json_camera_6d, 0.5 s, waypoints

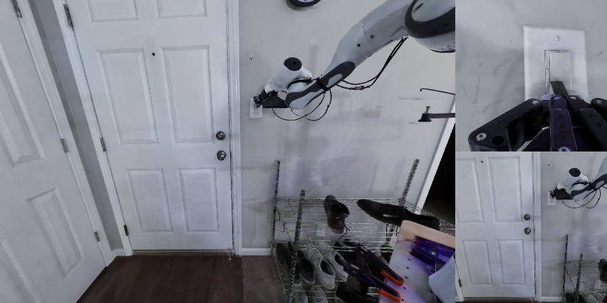R 197 -296 908, -21 18 96, -97 7 -22, 0. Camera 473, -4 -96 -27
{"arm": {"position": [0.197, -0.296, 0.908], "rotation": [0.107, 0.982, -0.158, -0.973, 0.070, -0.221], "gripper": 0.000}}

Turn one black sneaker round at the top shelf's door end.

{"arm": {"position": [0.234, -0.295, 0.820], "rotation": [-0.049, 0.984, -0.174, -0.997, -0.039, 0.061], "gripper": 0.000}}
